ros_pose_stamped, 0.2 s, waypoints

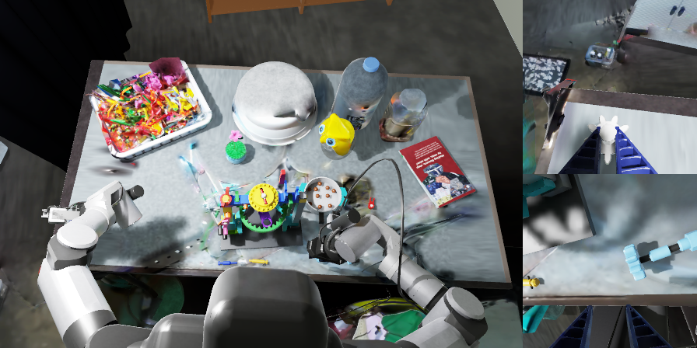R 317 -188 85, 8 26 -96, -14 -95 -27, 32. L 354 576 108, -12 78 -62, 99 15 1, 15. Camera 39 -12 1326, 40 0 -91, 5 -100 2
right_pose: {position: {x: 0.3173, y: -0.1878, z: 0.0854}, orientation: {x: -0.988, y: 0.076, z: -0.032, w: 0.133}}
right_gripper: {position: 0.0320}
left_pose: {position: {x: 0.3538, y: 0.5757, z: 0.1078}, orientation: {x: -0.583, y: -0.684, z: -0.287, w: 0.330}}
left_gripper: {position: 0.0146}

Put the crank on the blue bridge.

right_pose: {position: {x: 0.3235, y: -0.2031, z: 0.0833}, orientation: {x: -0.981, y: 0.152, z: -0.016, w: 0.120}}
right_gripper: {position: 0.0322}
left_gripper: {position: 0.0000}
